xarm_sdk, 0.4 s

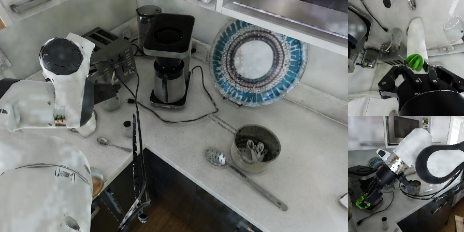R 595 355 336, 54 46 -71, -66 75 -1, 56. Camera 119 -63 823, 62 12 -78, 18 -98 0
arm.set_servo_cartesian([595.0, 355.2, 336.1, -179.1, 45.1, -138.3])
arm.set_gripper_position(544)

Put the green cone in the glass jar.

arm.set_servo_cartesian([569.1, 404.8, 318.5, -179.7, 44.1, -128.7])
arm.set_gripper_position(150)
